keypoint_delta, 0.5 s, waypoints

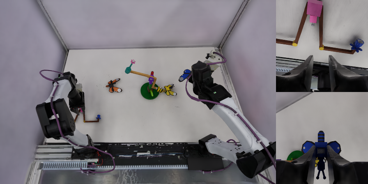R 258 687 479, 23 41 88, 90 27 -36, 21. L -357 893 362, -2 100 -7, 97 3 24, 27. Camera 968, -3 88 48, 100 3 0

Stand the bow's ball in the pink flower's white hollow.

R500500500518506493482495508 L498505494511499498502501496
